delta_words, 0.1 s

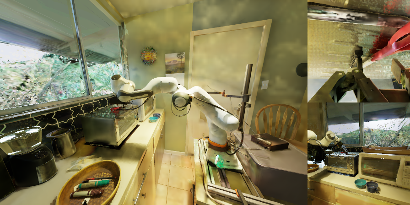R -334 222 911, -19 76 62, -98 -12 -15, 51. Camera 733, -1 22 98, 100 3 0

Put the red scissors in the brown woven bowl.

R left 5 down 10 away 1 ccw 1 close 1
